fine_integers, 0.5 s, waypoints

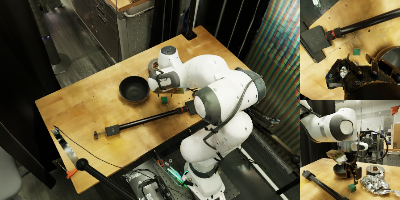R 405 -31 63, 1 0 -100, 47 89 0, 62. Camera -265 427 1210, 49 -27 -83, -47 -88 0
40468,-3097,6276,7509,30436,-12,6242

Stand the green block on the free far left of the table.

40393,-2945,1879,7902,30411,8,6221
